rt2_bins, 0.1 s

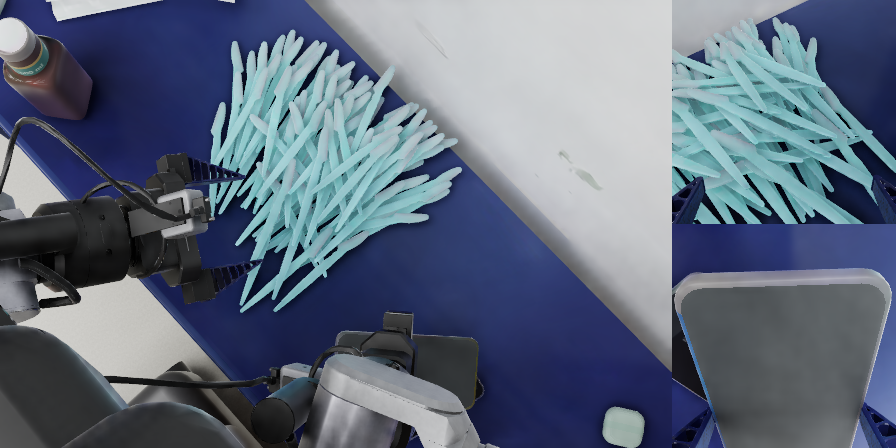R 255 -49 83, 24 1 -97, 71 68 18, 81. L 241 195 90, 76 -39 -52, -51 -86 -10, 96. Camera 199 -1 1021, 12 13 -98, 73 -68 0

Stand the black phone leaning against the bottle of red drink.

0 130 135 130 137 125 134 103 128 124 127 130 124 114 20
